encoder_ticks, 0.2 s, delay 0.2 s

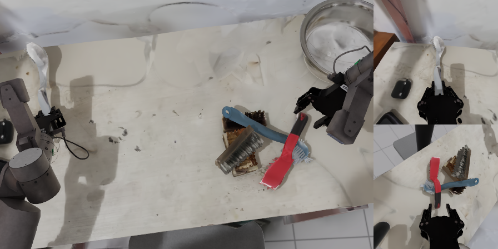R joints 89 62 -109 -82 9 -43 64, 398 -275 66, -11 39 -91, 58 77 26, 48. L joints 5 31 10 -114 -60 44 49, 467 326 34, 73 17 -67, 23 -97 0, 23. Camera 147 -5 850, 31 0 -95, -7 -100 -3
3061,2751,805,1118,2155,1556,2772,48,2109,2404,2162,747,1360,2547,2602,23

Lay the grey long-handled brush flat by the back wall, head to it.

3061,2733,758,1117,2129,1567,2715,49,2115,2407,2174,764,1375,2526,2585,0
